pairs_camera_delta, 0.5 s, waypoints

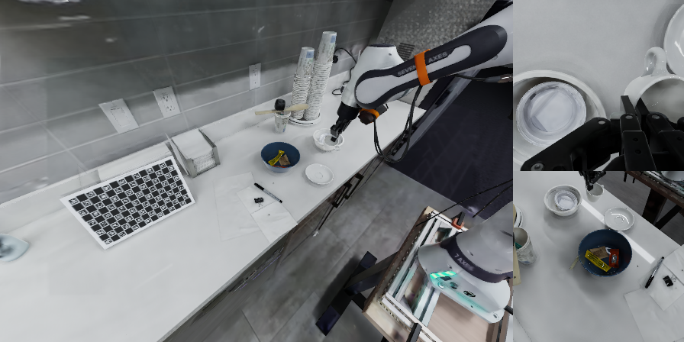R 344 -144 776, -6 65 76, -75 47 -46, 5. Camera 601, 1 -67 -74

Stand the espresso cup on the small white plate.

position x=-26 y=+68 z=-45 rotation rx=-4.9 ry=+8.7 rz=+17.8 grip=-5
